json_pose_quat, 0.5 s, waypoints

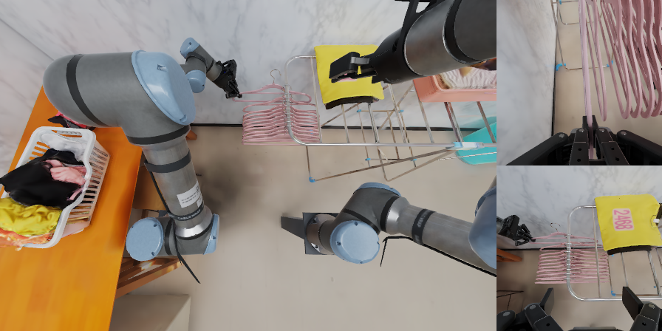R 372 -226 435, 48 2 -88, 0 -100 -2, 88. L 659 62 5, -3 -57 -82, -100 6 0, 7. Camera 81 1 749, 26 1 -96, 1 -100 -1
{"right": {"position": [0.372, -0.226, 0.435], "rotation": [0.009, -0.969, 0.005, -0.249], "gripper": 0.088}, "left": {"position": [0.659, 0.062, 0.005], "rotation": [0.216, 0.656, -0.693, 0.205], "gripper": 0.007}}

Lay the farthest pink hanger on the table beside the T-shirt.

{"left": {"position": [0.691, 0.225, 0.076], "rotation": [0.166, 0.689, -0.676, 0.203], "gripper": 0.000}}
